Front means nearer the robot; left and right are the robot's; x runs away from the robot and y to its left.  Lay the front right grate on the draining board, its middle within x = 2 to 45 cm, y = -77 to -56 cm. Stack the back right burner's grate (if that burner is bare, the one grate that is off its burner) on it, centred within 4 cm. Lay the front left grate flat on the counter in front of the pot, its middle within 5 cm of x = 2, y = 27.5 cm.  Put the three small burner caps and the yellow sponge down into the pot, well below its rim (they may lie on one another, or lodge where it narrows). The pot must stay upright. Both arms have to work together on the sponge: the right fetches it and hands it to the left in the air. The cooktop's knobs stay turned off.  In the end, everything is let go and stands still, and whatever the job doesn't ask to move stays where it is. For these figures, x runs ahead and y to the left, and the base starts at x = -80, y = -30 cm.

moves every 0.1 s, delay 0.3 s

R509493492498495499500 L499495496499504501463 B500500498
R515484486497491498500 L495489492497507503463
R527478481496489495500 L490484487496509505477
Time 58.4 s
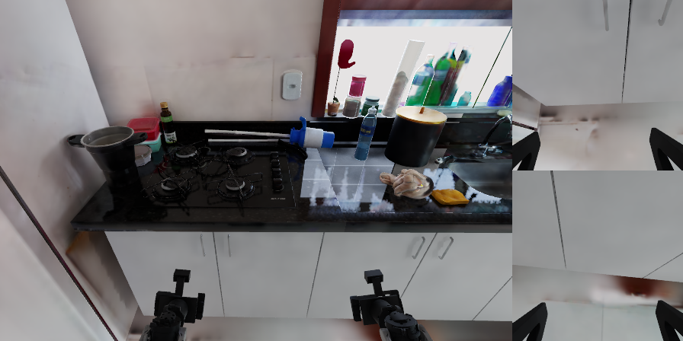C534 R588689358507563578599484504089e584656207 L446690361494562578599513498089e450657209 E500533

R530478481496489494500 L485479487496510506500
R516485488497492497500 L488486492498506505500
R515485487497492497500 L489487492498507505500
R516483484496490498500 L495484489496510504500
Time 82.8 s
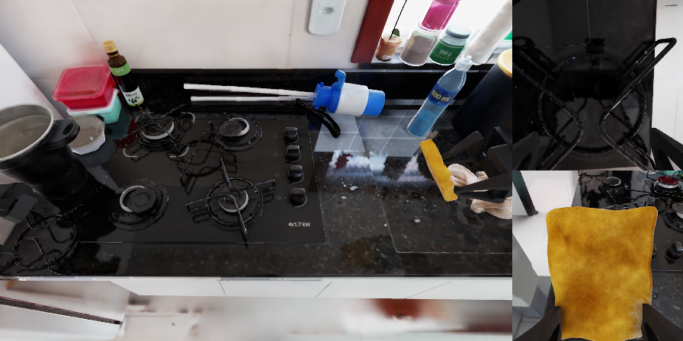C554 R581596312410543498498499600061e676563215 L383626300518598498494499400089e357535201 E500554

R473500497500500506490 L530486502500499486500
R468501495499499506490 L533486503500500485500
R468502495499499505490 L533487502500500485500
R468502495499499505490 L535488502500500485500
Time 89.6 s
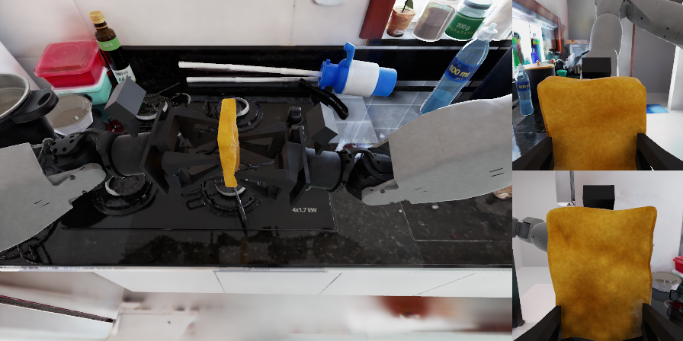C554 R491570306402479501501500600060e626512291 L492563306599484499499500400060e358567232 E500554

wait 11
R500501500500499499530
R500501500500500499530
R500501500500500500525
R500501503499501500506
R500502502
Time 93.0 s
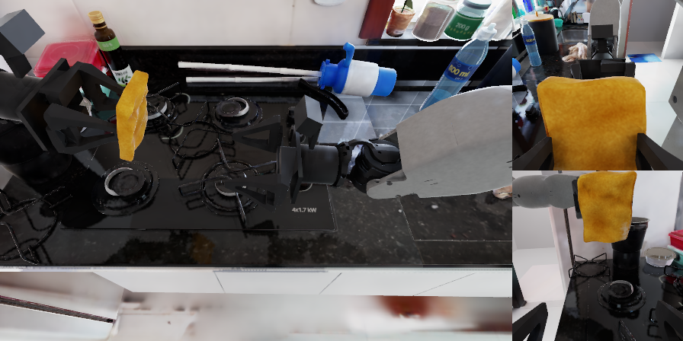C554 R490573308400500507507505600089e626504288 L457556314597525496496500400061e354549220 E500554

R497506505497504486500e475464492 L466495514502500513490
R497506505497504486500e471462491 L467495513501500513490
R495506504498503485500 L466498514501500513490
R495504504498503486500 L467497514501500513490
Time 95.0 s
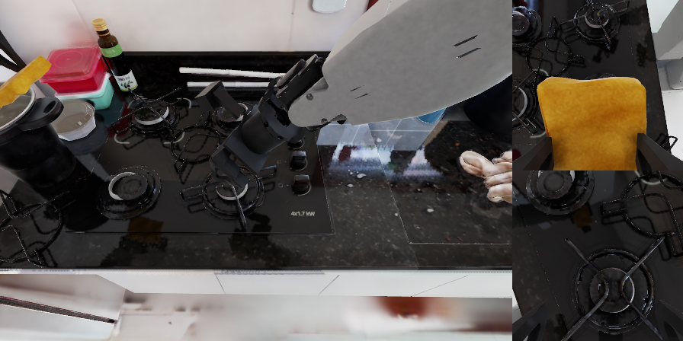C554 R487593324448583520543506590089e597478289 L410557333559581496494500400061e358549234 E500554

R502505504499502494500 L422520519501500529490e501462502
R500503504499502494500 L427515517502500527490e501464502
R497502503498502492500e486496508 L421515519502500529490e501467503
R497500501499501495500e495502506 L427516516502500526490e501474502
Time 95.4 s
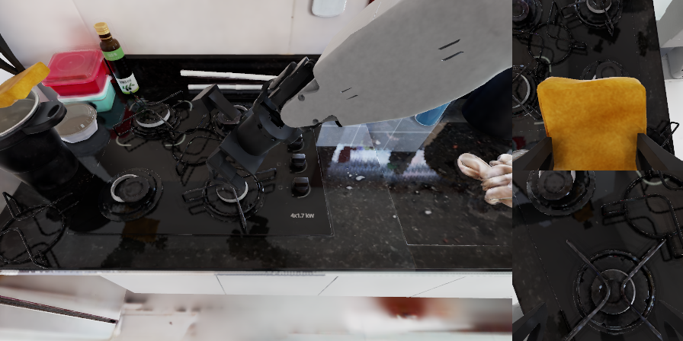C554 R490594321449584519544506590089e598479289 L408561332553585496494499400061e361546232 E500554

R498503505499502495500 L426517516501500527490e501473504
R500505505498502493500 L427514516501500526490e502475504
R499502502498501495500 L439507513501500522490e501480504
R497501501499501497500e494502503 L450503512502501518490e501486504
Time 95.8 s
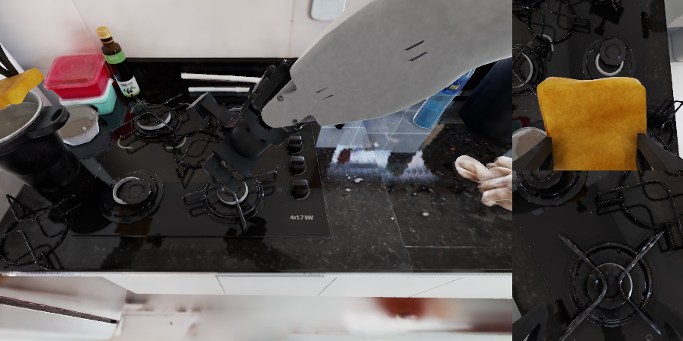C554 R488598327457588519547504588089e592481295 L399567340542591496492500400061e360544239 E500554

R498503502499501497500 L460501509502501514490
R499504503500501497500 L474497507501500509490
R499504502500501497500 L489495504501500504490
R499504501499501497500 L494495504501501503490
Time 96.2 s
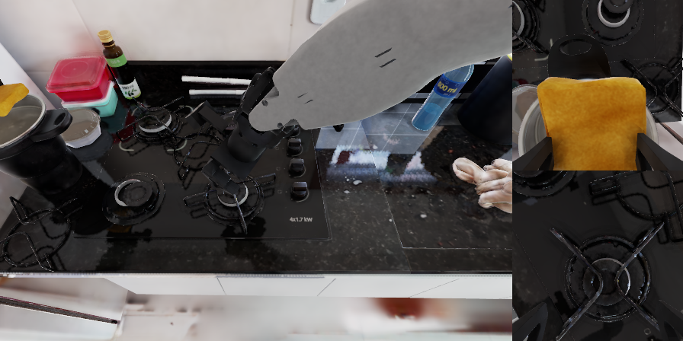C554 R483606324463591518549503587089e583485293 L377576340522598497492499400061e355545236 E500554

R499503502499501497500 L493497504500501503490
R499503503 L493499503500500503490
R498503501499501498500 L493499503500500504490
Re508513506 L496500501
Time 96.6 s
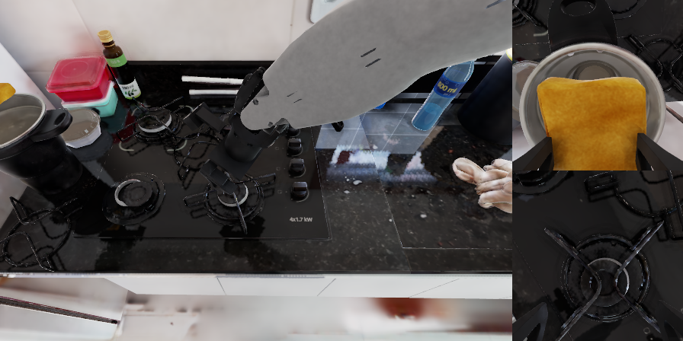C554 R483608325468593518550501586089e581487294 L373575342518598498491499400061e355544237 E500554

hold
R502500502
R500498502
R500498501
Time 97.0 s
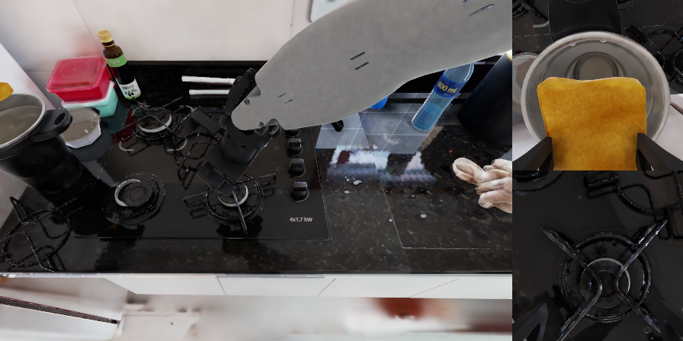C554 R482609324470594517551501586089e582491297 L371575343514599498492499400061e355543238 E500554

R500498501
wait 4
R501505502500499500463 L499511500
R501511503500499500463 L498524500500501499490
R501515502500498500478 L498533499
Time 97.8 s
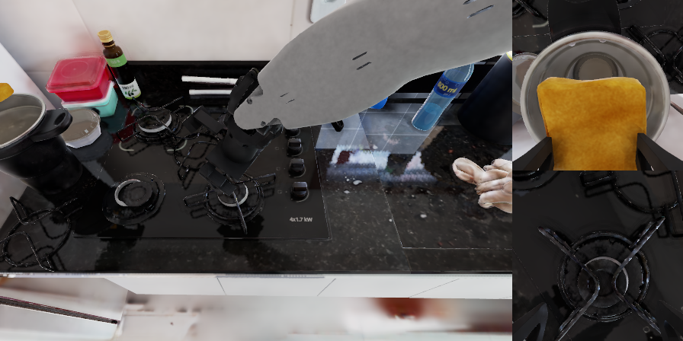C554 R483609325470594517551501586089e582491297 L371576343514599498492499400061e355544238 E500554

R502518501e487501503 L498536497
R501518501e484499503 L498536497
R499517501501498499500 L499535498e499515497
R496508499 L499521498e500513498
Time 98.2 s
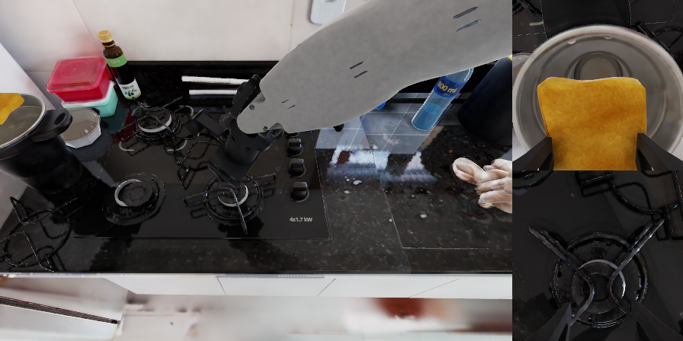C554 R484614327469594517550501587051e581493299 L371586343515599498491500400061e355546237 E500554

R499509499 L500523498e500514498
R500511498e489499501 L500530498e500513498
R500511499e486497501 L499536496e500513497
R499507498 L498530495
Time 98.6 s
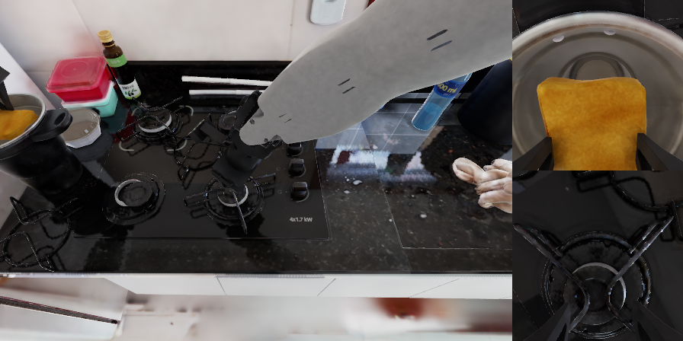C554 R483618327469594517549500587051e578494300 L371592344515599499491500400061e355549237 E500554

R498503499 L498526495
R499503499 L499515498
R499504499 L499509500
R499504499e491497500 L500506500
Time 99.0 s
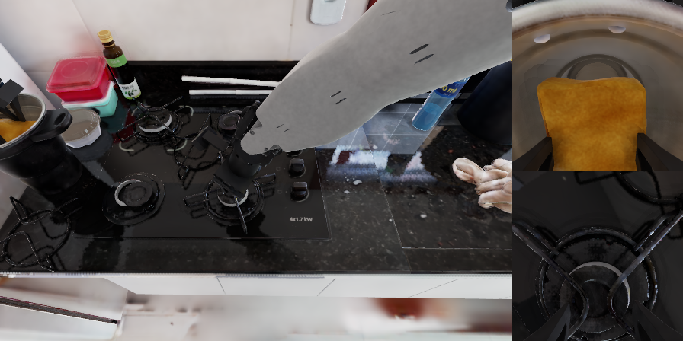C554 R484622327470594517548500587051e575495300 L371603343515599497491498400061e355552236 E500554

R499505499e490496499 L500507499e500506499
R500505498 L499507499e500507500
R499503499 L499511498
R499502499 L498515496
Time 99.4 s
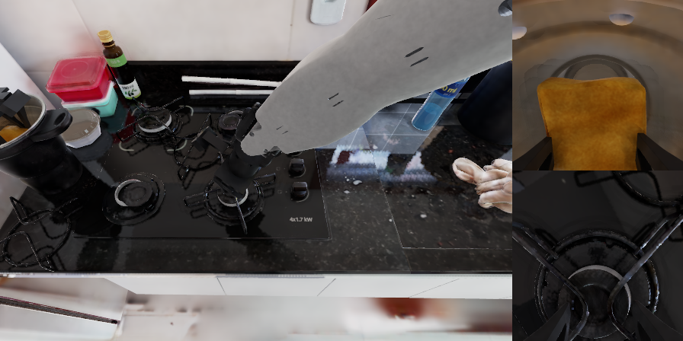C554 R484624327470594517549500587051e574495300 L371605343515599498491499400061e355553236 E500554

L498509497
hold
L499497501
L499497501
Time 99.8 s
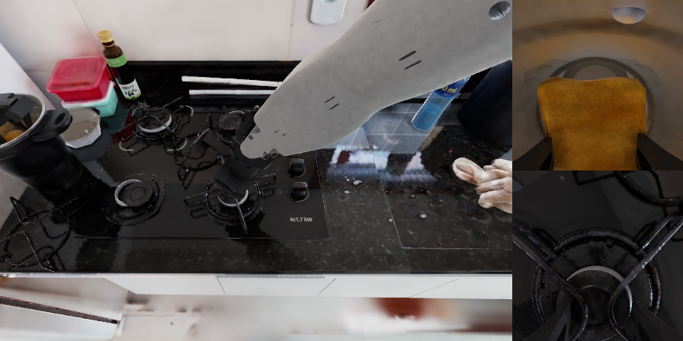C554 R483625327469594517549500587051e572495300 L371609342515599496491498400061e355554236 E500554

hold
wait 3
R500499500500500500460 L500499500500500500519
R500499500500500500460 L500499500500500500519
R500499500500500500464 L500499500500500500516
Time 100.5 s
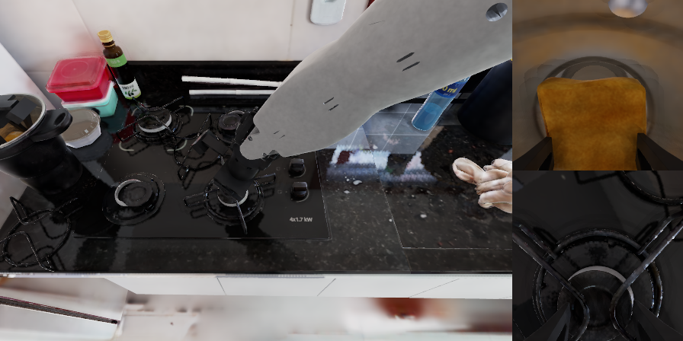C554 R483625327469594517548500588051e572495301 L371609342515599497491499400061e355555236 E500554

R501499500500500500469
R501499500500500500469
R501499500500500500469
hold
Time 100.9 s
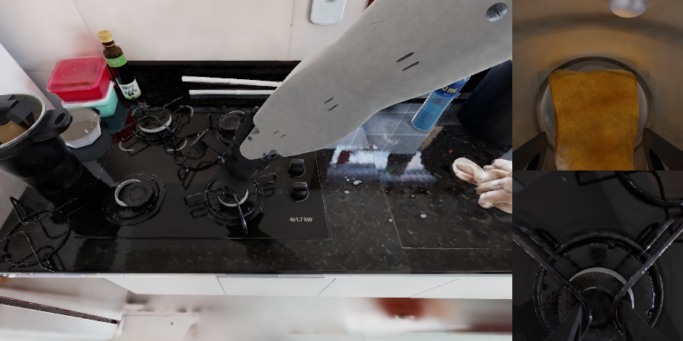C554 R483625327469593517548500588032e572495301 L371609343515599497491499400077e355555236 E500554

hold
hold
hold
hold
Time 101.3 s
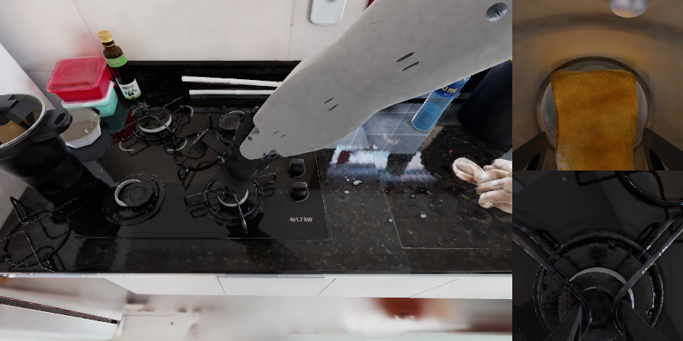C554 R483625327469593517548500588032e572495301 L371609343515599497491499400077e355555236 E500554

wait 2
R500493500 L500488500
R500487500 L500477500
R499475499 L500464501
R498464500 L500458501
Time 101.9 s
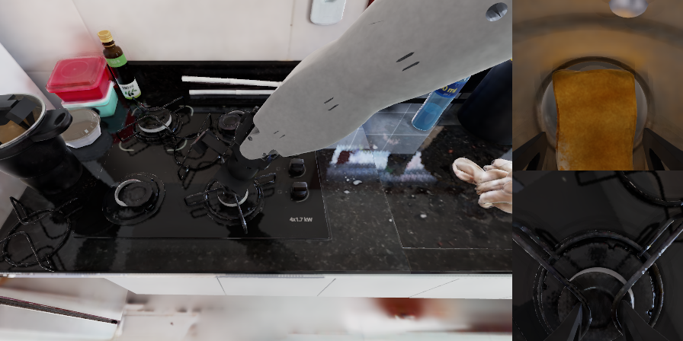C554 R483625327469593517548500588032e572494300 L371608342515599497491498400077e355554236 E500554

R505459503501499501490 L501457501
R514460505 L501457501
R526474506501498501490 L507460500
R532488506501497501490e537496491 L513463499500501500500
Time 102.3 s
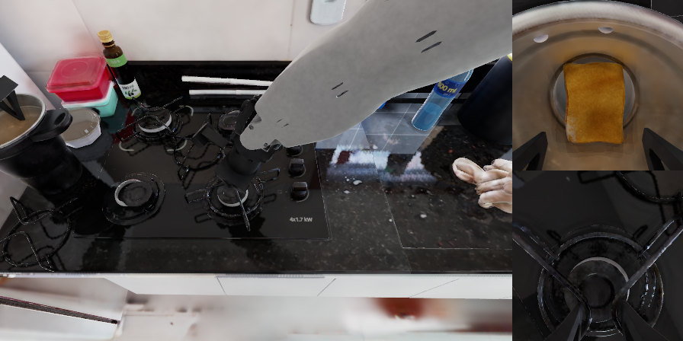C554 R484616326470594516548501588032e576489296 L371593342515599497490499400077e355552237 E500554

R521495503e524501496 L510478499
R520497501499498501490 L515481496500502501500e500485499
R524496501500496501490 L524477494501503501500e500484498
R531496502500496500490 L531477493502505502500e499487497
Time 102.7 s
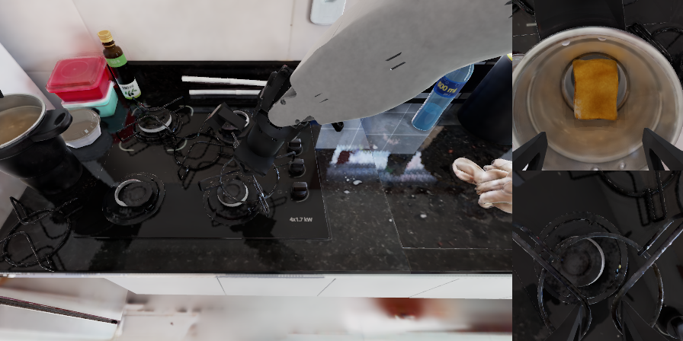C554 R496610329470594517546499589032e587485291 L371583342514599498491499400077e355549237 E500554

R535494507501498501490 L535480492502505502500e499491497
R532494506501497501490 L535486491502505502500
R530493506501497502490 L529493491501505502500
R530494504500497502490 L524499492500504501500
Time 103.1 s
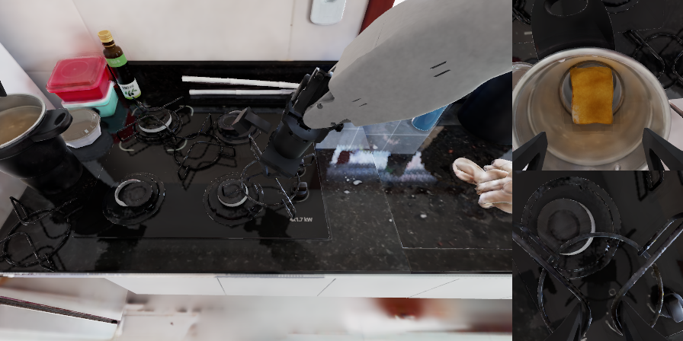C554 R509612329470594513540500591032e596485289 L379578340512599498487499401077e355547237 E500554

R531494505501497501490e520493484 L522500492500503501500
R532494505501497501490e519492484 L522500492500503502500
R530492505501496501490 L524499492500503502500
R528492505501496502490 L524499493500503502500
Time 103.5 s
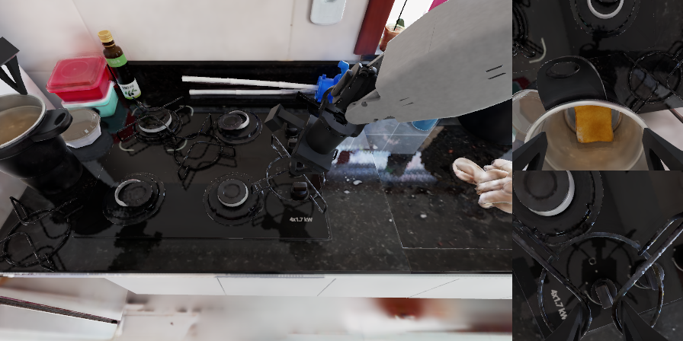C554 R523612331469594512536501593032e606485284 L390577337510599498481500402077e355546237 E500554

R531494507501497501490 L523499493500503502500
R532495506501498501490 L524499493500503502500
R530494506501497501490 L525499493500504502500
R530493507502497501490 L524499493500504502500
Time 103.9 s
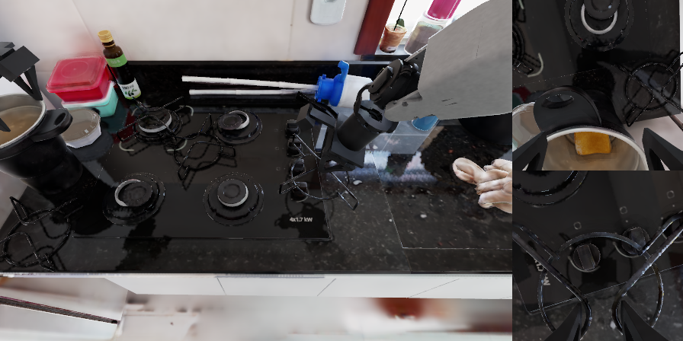C554 R537612331469594509530501595032e614484278 L399577333507600498477499403077e355545237 E500554

R530492508502497502490e525505484 L524499494501504502500
R531493508501497502490e527507484 L524501494501503501500
R532494509501497502490 L524502493500503501500e502505508
R533495509502497501490 L524504493500503502500e502507509
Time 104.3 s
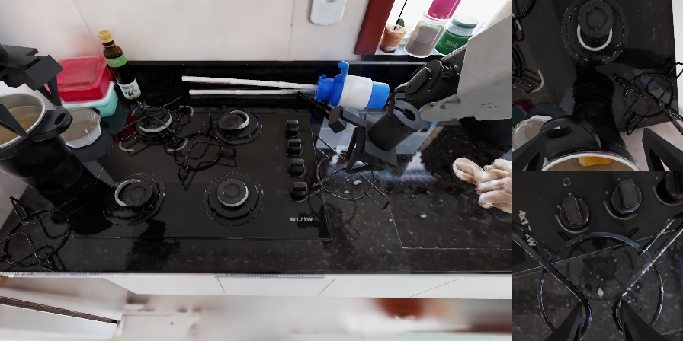C554 R550612332468595508525501597032e622485273 L408578330505600498472499404077e355545238 E500554

R530493508502497501490 L526511491499504502500e503507510
R530492508501497501490 L527520489498504502500
R531493509501497501490e520507485 L526523488497504502500
R532494510502497501490e521509485 L519519493499503502500
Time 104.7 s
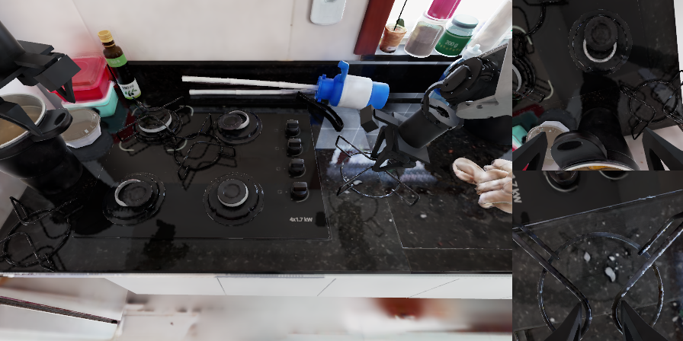C554 R565613333467594506521501598032e631488267 L416576329503600502469503405077e356545241 E500554

R532495508502497502490 L516517495
R533495507501497501490 L513519496500502501500
R532494508501497501490 L511523495
R531493510502497501490 L509525496
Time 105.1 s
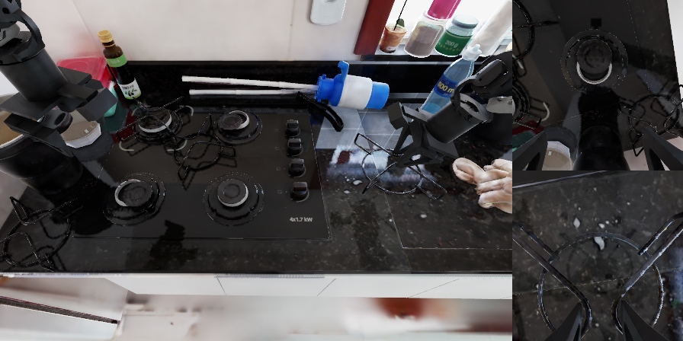C554 R579613335467594504516501599032e637490262 L425584325501600500465500407077e356547243 E500554

R532493509502497500490e516509487 L508524496499501501500e501511504
R532498508502497500490e517512489 L505524498e501512503
R531501508502497502490 L504529497
R525512506 L503533496
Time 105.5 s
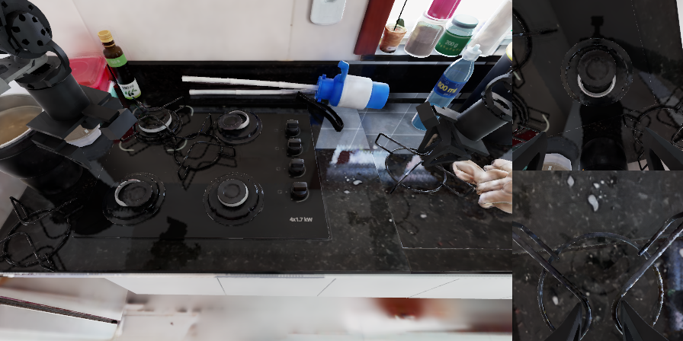C554 R593613337468595502510501599032e641492258 L428593325500600500464500407077e357549244 E500554

R519521506500499500490 L501530495
R507526503 L501523498
R501525501e506518509 L501517499
R497519502e506516507 L500515499
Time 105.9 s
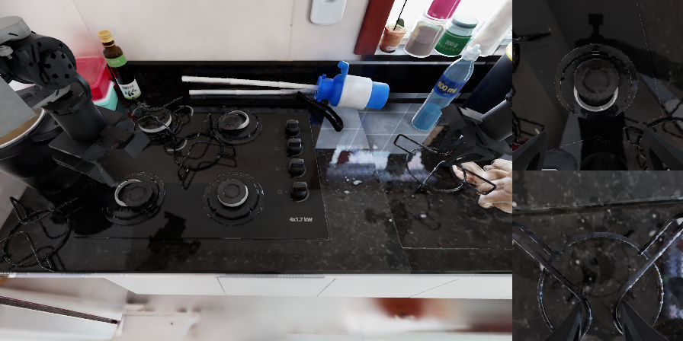C554 R604618339467594503508500600032e646498257 L429604324500600499463499407077e357552244 E500554

R498509503 L500510498e501507501
R500506503 L501508499e501508501
R498505504 L501509498
R498506505 L500512496
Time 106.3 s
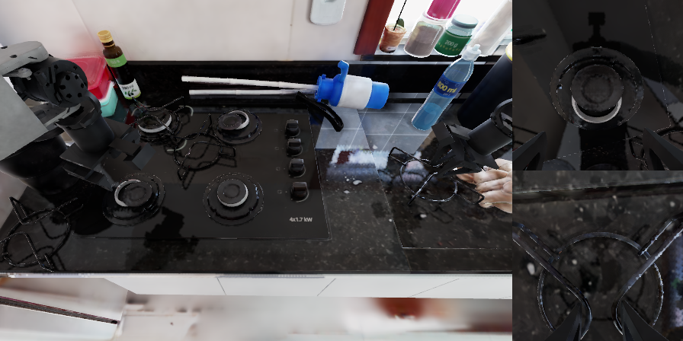C554 R605628337466594501507502600032e647503260 L429610324500600500463500407077e357554243 E500554

R498505503 L501509497
R498504503 L501506499
R497503504 L501505500
R497502505 L501505500
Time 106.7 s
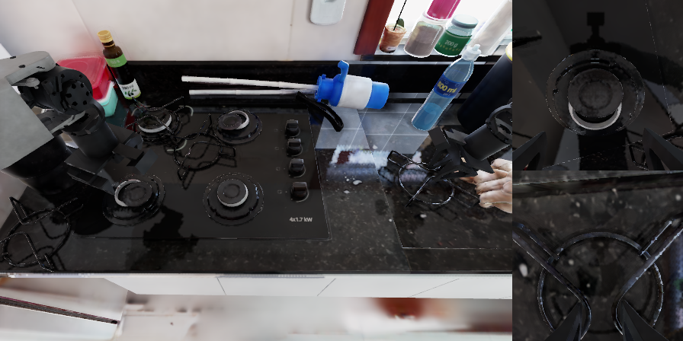C554 R605632338467594501507502600032e648505261 L429613324500600499463499407077e357556243 E500554

R498503504 L501505499
R499501503 L501504499
L501502499
hold
